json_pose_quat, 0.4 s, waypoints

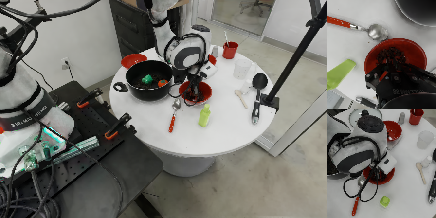R 572 -135 18, 0 0 -100, 70 72 0, 15. Camera 54 -466 614, 45 48 -75, 70 -72 -4
{"arm": {"position": [0.572, -0.135, 0.018], "rotation": [0.002, 0.377, 0.926, 0.000], "gripper": 0.015}}

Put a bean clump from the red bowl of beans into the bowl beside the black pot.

{"arm": {"position": [0.597, -0.166, 0.096], "rotation": [-0.002, 0.378, 0.926, 0.001], "gripper": 0.000}}
